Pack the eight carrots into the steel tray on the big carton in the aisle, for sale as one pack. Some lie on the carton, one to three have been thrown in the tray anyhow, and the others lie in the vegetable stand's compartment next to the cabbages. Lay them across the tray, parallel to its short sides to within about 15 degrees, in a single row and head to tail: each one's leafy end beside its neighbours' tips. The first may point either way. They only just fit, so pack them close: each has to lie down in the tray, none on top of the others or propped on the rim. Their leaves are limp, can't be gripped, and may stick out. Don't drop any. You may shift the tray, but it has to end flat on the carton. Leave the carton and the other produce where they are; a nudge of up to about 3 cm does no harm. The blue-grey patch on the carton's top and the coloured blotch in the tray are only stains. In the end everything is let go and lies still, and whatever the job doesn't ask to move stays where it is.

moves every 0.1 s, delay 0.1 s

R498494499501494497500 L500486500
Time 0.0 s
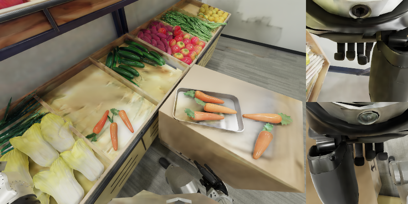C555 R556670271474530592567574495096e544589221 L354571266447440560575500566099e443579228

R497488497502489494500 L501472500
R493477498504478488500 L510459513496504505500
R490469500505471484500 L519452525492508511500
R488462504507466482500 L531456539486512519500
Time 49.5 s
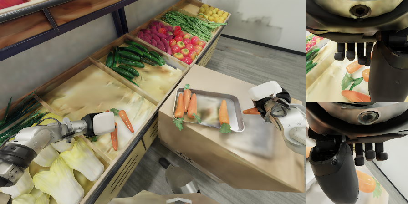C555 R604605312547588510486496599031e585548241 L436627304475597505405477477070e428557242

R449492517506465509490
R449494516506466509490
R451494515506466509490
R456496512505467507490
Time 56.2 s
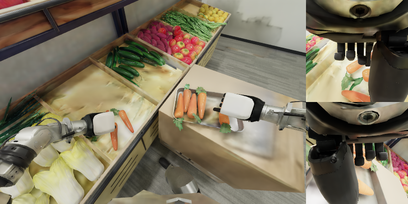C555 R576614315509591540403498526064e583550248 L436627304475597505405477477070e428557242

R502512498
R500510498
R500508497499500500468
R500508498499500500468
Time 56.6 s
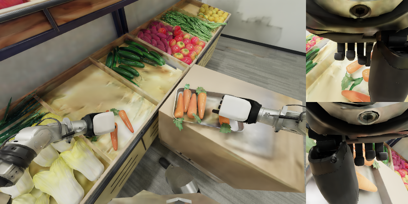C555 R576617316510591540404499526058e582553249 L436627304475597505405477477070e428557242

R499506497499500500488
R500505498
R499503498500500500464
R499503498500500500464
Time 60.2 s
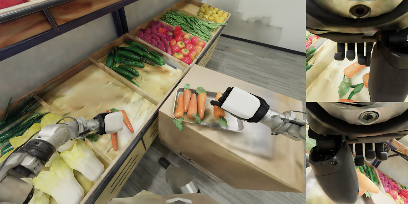C555 R564605318476580555412459522030e582555247 L442634308472596506406474478070e431562247

L500521499
L499517499
L499514500
R497506504503499496490 L499510500e502498508
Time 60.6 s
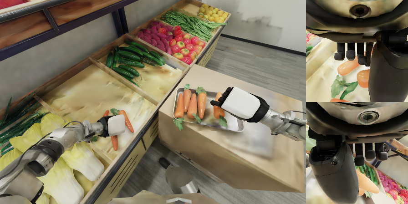C555 R564605318476580555412459522030e582555247 L443641308472596505406474477070e433564249

R494513508506498492490 L500507501e501496508
R494520509508498488490 L502508500500501500466
R495524508507498488490 L501513497499500500466
R498523504504499491490 L501510499500500500488
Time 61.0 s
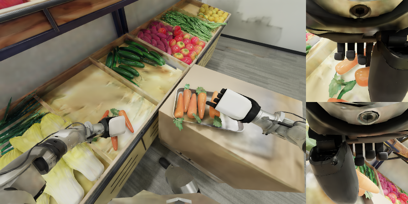C555 R562609320481577560409463518030e581558248 L442643308471596505406473478047e434564251

R501520502502499494490 L500507500
R501513501500499497490 L500503500e501496506
R499509500 L500503498e500495507
R498504500 L502504495498501500463
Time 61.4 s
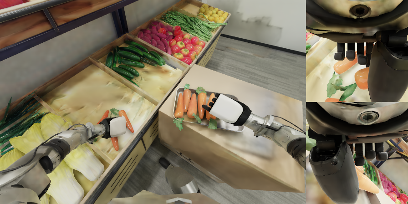C555 R561615322484577562407468517030e578562250 L443645309471596506406473478038e435565252

R497502499 L500503497499500500462
R498502499 L499502498499500501470
R498501500 L498501499499500501471
R498501499 L498501499499500501471
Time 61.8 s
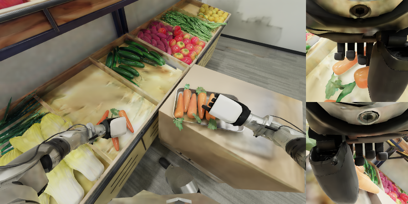C555 R561615322484577562407468517030e578563250 L443645308472596506406473478035e435563253

R499501499500499498514 L499488499
R501500499500499499514 L499474499
R505497499500500499523 L513456498500501494490
R508494498500500499515 L528447498501502486490
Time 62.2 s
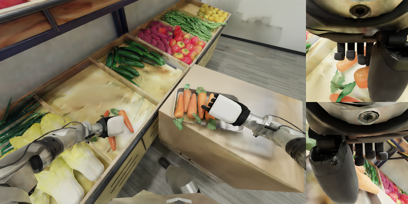C555 R561615321485577562406469516035e578562250 L440640308469595505407471478035e432559252

R505488498500500500508 L540447498502501477490
R500484499 L560455496502503468490
R496476497500500503500 L562459496502502464490
R493471494499499504500 L560459497502501463490
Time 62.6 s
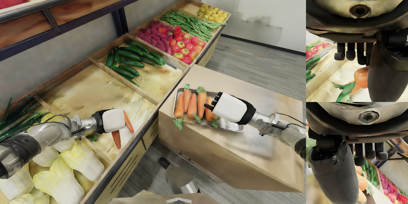C555 R563611321486577562406470515043e580559248 L453624306495600505402496479035e428551247

R473467479498495513507 L561460498503501462490
R455464469497492521507 L560460499503501462490
R441467458496490528513 L559462499503501463490
R436468456497488531512 L559463499504501463490
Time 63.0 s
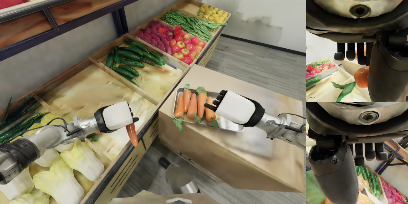C555 R554601312471576558410458511048e584552242 L473612304537593506409537480035e427552246

R435470454497488532513 L558464497504500462490
R437473454498488531510 L558465497503500462490
R443479456497489529506e498518485 L550468499503500466490
R448484459497490526500e495526486 L545473499503500469490
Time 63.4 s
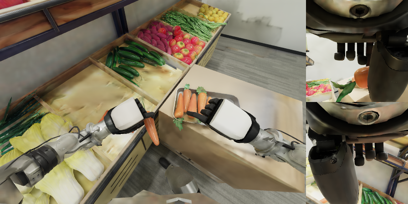C555 R532593296438562549431428503059e585552237 L493602302573568507434572481035e431561245

R461489469498492519500 L531481498502500477490e517526499
R471491477500493513500 L522487497501500484490
R484496485500496507500 L511491498501500492490
R491499489499497503500 L507492499502501495490
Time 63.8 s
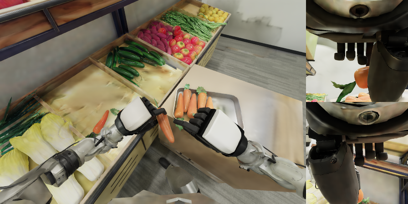C555 R520589288423547543448415499059e584559234 L504597301587548508454587481035e436570246

R495500492 L504494499502501497490
R496500493 L504494498501501497490
R496501494 L504493498501501497490
R496501494 L505493498501501497490
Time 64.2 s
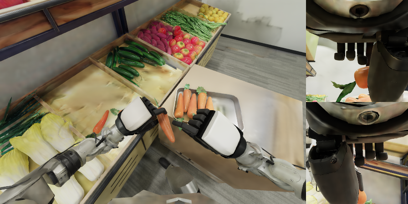C555 R519589287422546542448414499059e583559234 L504596302588547508455587482035e437570246

R497500495 L503494499
R498500496 L502497499
R499500498 L501498499
hold
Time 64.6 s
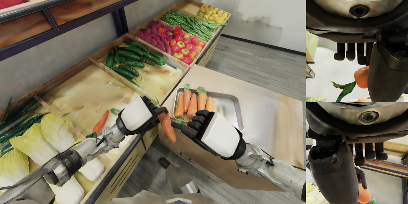C555 R518589286421546541449414499059e583559233 L505595301589545508456588483035e437570246

hold
hold
hold
R493503505496498500500
R487505510492496499500
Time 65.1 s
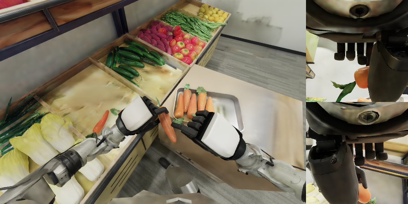C555 R518589285421546540449414499059e583560234 L505595301589545508457589483035e437570246

R483509513492496499500
R483512513493498499500
R484512511496500499500
R488511509
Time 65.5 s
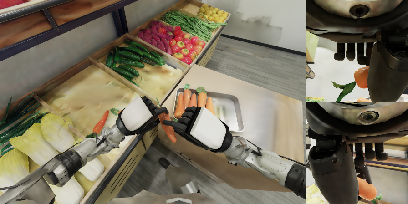C555 R511591289419549532449414502059e581563238 L505595301589545508457589483035e437570246

R492508507
R495506506
R498503505500501499460
R500501504500501499460
